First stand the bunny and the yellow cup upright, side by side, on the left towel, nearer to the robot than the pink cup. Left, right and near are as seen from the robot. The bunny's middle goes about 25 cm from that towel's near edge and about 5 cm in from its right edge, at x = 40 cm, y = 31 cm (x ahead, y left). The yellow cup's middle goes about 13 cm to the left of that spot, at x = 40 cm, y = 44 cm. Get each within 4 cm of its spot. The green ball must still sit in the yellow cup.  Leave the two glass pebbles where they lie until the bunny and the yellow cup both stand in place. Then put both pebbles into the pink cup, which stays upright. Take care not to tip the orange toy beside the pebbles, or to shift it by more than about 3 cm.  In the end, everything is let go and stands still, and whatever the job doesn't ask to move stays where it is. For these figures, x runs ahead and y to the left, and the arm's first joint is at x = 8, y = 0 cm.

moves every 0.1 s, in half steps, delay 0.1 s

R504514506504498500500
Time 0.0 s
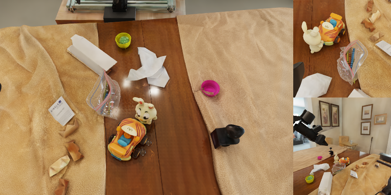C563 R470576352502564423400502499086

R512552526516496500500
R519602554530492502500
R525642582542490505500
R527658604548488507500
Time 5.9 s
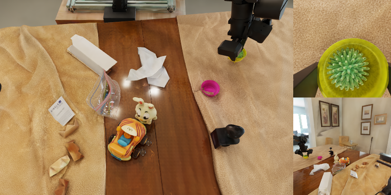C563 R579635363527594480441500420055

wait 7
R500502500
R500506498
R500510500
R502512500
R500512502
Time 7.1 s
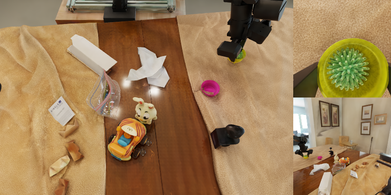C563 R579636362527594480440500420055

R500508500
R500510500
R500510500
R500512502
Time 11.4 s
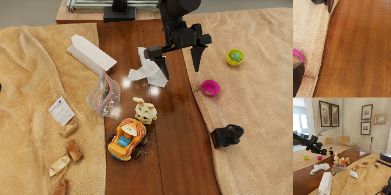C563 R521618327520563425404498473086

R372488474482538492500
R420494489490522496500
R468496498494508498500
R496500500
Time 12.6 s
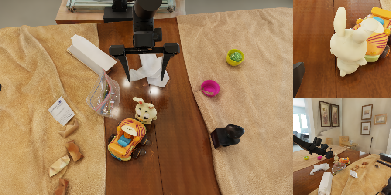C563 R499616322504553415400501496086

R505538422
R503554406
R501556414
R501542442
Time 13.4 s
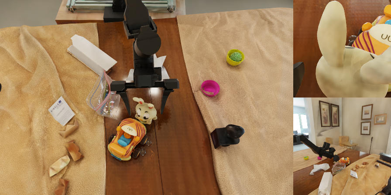C563 R499629302504553415400501496086

hold
R502500500500500502495
R500498498500500500495
R500498500500500500491
R498500500500500500491
R500500500500500500491
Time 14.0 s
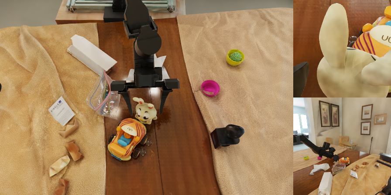C563 R499629302504553415400501496072

R502500500500500500491
R500500500500500500491
R500502500500500500491
R498500500500500500491
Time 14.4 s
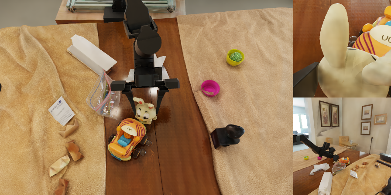C563 R499629302504553415400501496057

R498500500500500500495
R500500500500500500491
R502500500500500500495
R500502500500500500491
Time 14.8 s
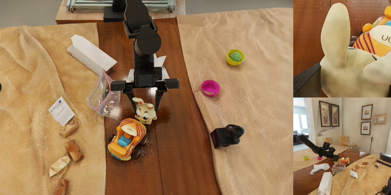C563 R499629302504553415400501496048

R498500500500502500491
R500500500500500500495
R500500500500500500491
R500500500500500500495
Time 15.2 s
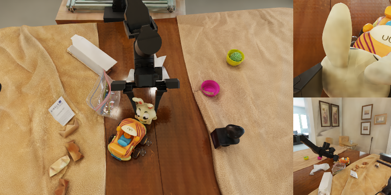C563 R499629302504553415400501496047

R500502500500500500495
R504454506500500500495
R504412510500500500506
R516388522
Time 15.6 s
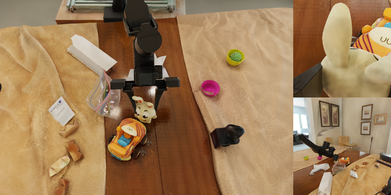C563 R499624303504554416400501496047

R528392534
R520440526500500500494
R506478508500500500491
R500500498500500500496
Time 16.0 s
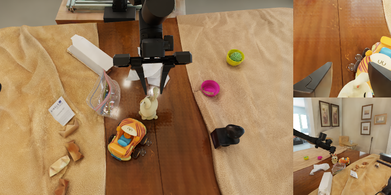C563 R503607307504553415400501495031

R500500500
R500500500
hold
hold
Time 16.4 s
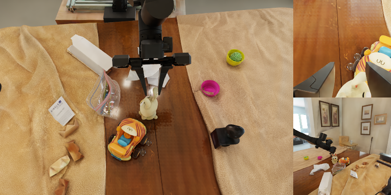C563 R503608307504553415400501496029

hold
R500504512502498500538
R496502524500496500538
R498504530500496500524
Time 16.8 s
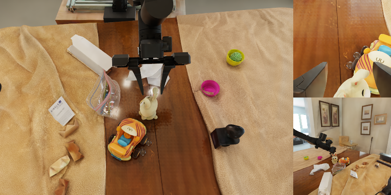C563 R503608309504553416400501495053

R498502530500496500500
R498502530500496500500
R498502524
R498506522500496500518
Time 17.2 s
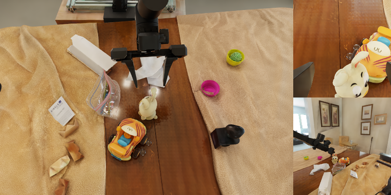C563 R502609314506553416400501493068

R498508526500496500518
R496510528500498500509
R496508524
R498506522500498500500
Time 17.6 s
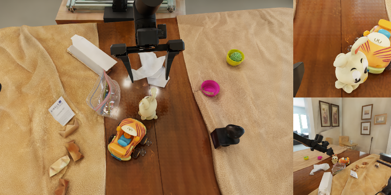C563 R501610320508553416400501491086

R498506520
R498506516
R498506514
R498506512
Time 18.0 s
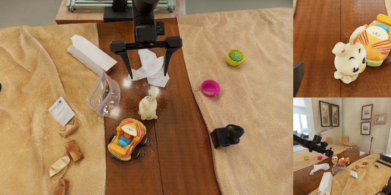C563 R501611323508553416400501491086

R498506512
R498506510
R498506510
R498506508
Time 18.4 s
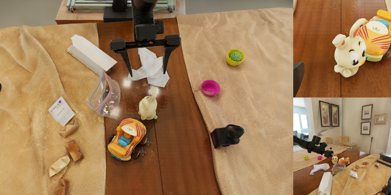C563 R500613326509553416400501490086

R500504508
R498504508
R500504508
R498504508
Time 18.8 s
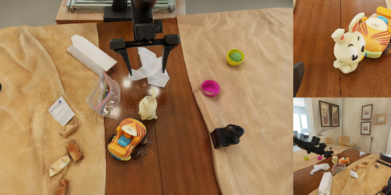C563 R500614327509553416400501490086

R500504508
R498504508
R498506508
R498506508
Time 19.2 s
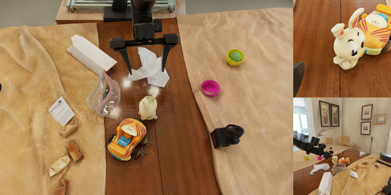C563 R500615329509553416400501490086

R498504508
R498504508
hold
hold
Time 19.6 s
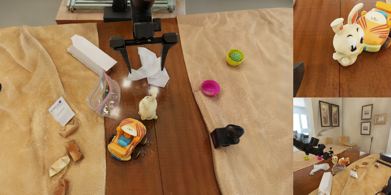C563 R499616330509553416401501490086

hold
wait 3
R502502486
R509514458498496500500
R511528424494496500500
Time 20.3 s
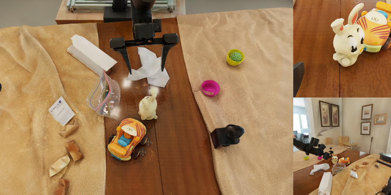C563 R499616328509553416400501490086

R511542404490494500500
R509550402490494500500
R503550416492496500500
R501536446494498500500
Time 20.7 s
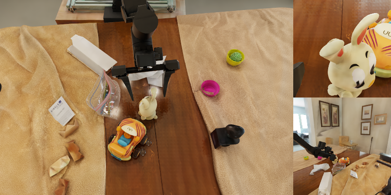C563 R501625311512548413401501487086

R500516476
R502502494
hold
hold
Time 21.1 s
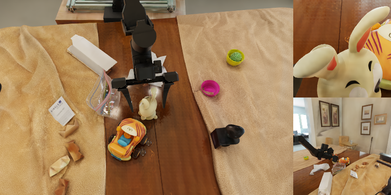C563 R501629306512547412401500486086

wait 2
R498500500500500500495
R500498500500498500495
R500500500500500500491
R500502500500500500491
